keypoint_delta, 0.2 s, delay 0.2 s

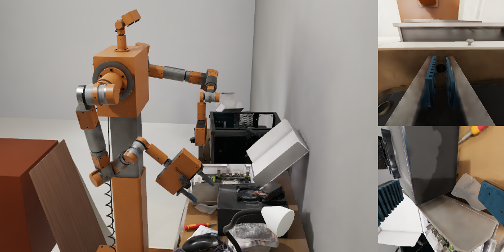R 50 759 1378, 76 64 -9, -63 77 7, 88. L 59 829 1882, 0 100 1, 11 -1 99, 10. Camera 862, 0 34 94, 100 0 0

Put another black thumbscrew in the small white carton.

R500500500 L497403527491500491498499512
